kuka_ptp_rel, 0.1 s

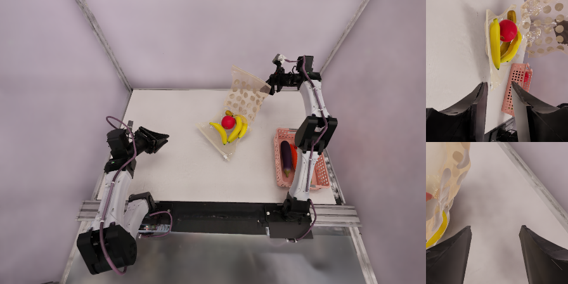R joints -5 136 136 -44 -56 -37, 579 -226 203, 48 79 -38, 85 -52 -2, 55. L joints 13 48 31 -10 38 -59, 277 245 182, 82 -41 -39, 23 -39 89, 27. Camera -122 16 838, 50 2 -87, 2 -100 -1

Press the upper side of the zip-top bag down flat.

R: PTP_REL {A1 1.27, A2 -3.72, A3 -4.24, A4 1.15, A5 0.99, A6 1.44}
R: GRIP(55.2)
L: GRIP(26.1)
